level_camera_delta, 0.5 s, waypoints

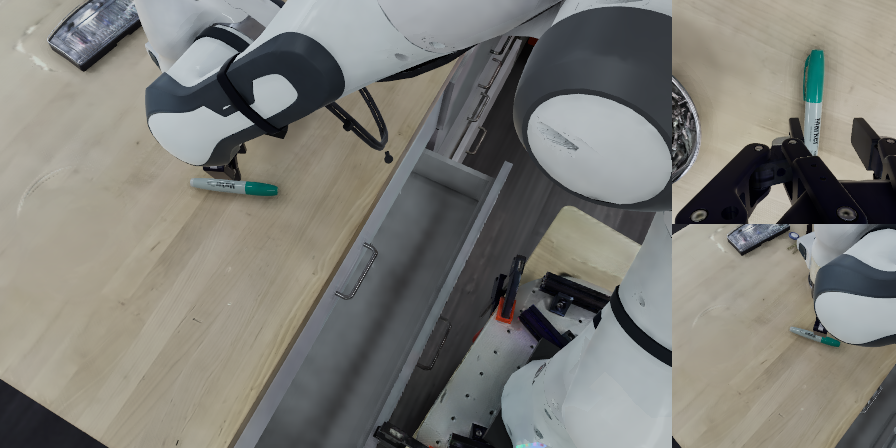R -144 732 478, 5 100 1, -10 1 -100, 42. Camera 819, 0 89 46, 100 0 0

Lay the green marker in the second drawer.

R481497506499502506499
